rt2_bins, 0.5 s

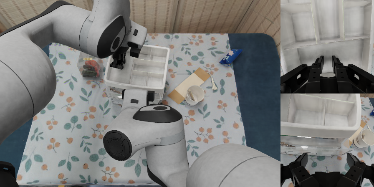R 475 -38 165, 57 -22 -79, -16 -97 16, 83. L 622 55 209, 0 2 -100, -96 27 0, 20. Camera 223 -18 858, 39 1 -92, -1 -100 -1

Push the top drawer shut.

0 139 126 127 127 126 128 8 128 128 128 128 128 128 195
